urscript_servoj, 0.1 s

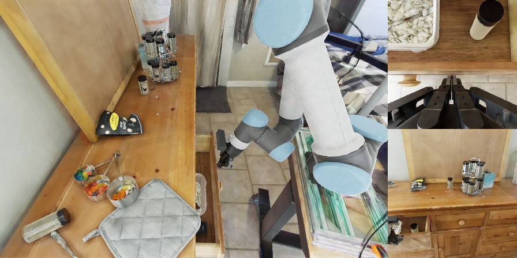R joints -208 -51 153 -207 -77 -39, 396 1 -145, 34 7 -94, 22 -98 0, 1. Camera 391 513 539, 17 -71 -69, -97 -24 0
servoj([-3.6386, -0.8890, 2.6673, -3.6213, -1.3453, -0.6877])
rq_move(252)

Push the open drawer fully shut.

servoj([-3.6353, -0.6167, 2.5837, -4.0827, -1.1440, -0.5999])
rq_move(255)
